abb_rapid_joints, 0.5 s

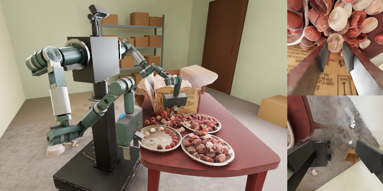R joints -70 72 100 -113 16 132 -3, 438 -429 138, 4 -4 -100, -1 -100 4, 80. L joints -141 -114 150 -38 -28 107 7, 508 124 75, -15 35 -93, -87 -48 -4, 26. Camera 672 -925 578, -32 88 -34, 94 34 0
T_ROB_R: MoveAbsJ [-69.6,72.0,99.6,-112.5,15.7,132.5,-3.4], vmax, fine, tool0;
T_ROB_R: g_MoveTo 80.0;
T_ROB_L: MoveAbsJ [-141.1,-113.9,150.2,-37.7,-28.2,106.6,7.2], vmax, fine, tool0;
T_ROB_L: g_MoveTo 26.4;

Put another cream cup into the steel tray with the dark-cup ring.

T_ROB_L: MoveAbsJ [-144.3,-113.7,154.1,-38.3,-36.0,106.1,2.9], vmax, fine, tool0;
T_ROB_L: g_MoveTo 23.4;
